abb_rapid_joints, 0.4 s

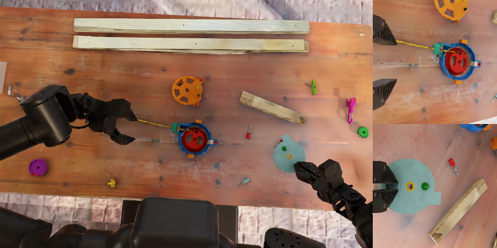R joints -32 -126 85 -135 -66 -4 11, 259 -402 69, 45 32 -83, 59 -81 0, 9. L joints -113 74 -116 -132 46 44 -48, 340 174 126, -1 -42 -91, -100 0 0, 59. Camera 141 -22 1122, 22 2 -97, 7 -100 0
T_ROB_R: MoveAbsJ [-31.7,-126.4,85.0,-135.1,-65.5,-4.2,11.0], vmax, fine, tool0;
T_ROB_R: g_MoveTo 8.9;
T_ROB_L: MoveAbsJ [-113.4,74.4,-116.1,-131.8,46.3,43.6,-48.4], vmax, fine, tool0;
T_ROB_L: g_MoveTo 58.8;

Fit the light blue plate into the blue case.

T_ROB_R: MoveAbsJ [-31.1,-116.0,72.1,-141.7,-61.1,6.3,11.2], vmax, fine, tool0;
T_ROB_R: g_MoveTo 0.0;
T_ROB_L: g_MoveTo 59.6;
